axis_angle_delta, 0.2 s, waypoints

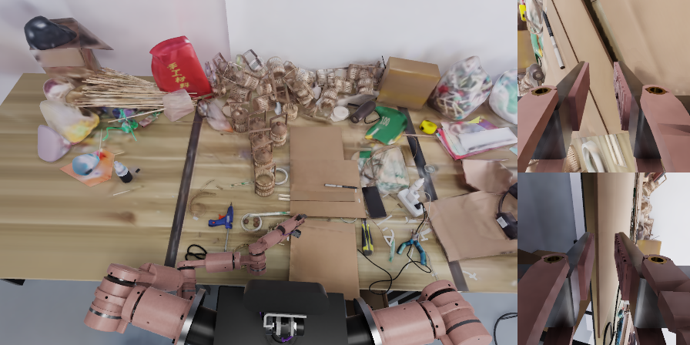R 103 -189 17, 96 -6 -27, 27 -2 96, 16. L 438 -113 57, 61 -57 -54, -41 36 -84, 20. Camera -119 39 1267, 55 4 -84, 5 -100 -1

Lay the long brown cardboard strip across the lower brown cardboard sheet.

right position: -0.4 0.0 3.1; rotation: -0.01 -0.15 0.99 6.0; gripper: 1.7
left position: -1.4 2.1 4.0; rotation: -0.12 0.97 -0.21 0.2; gripper: 2.4
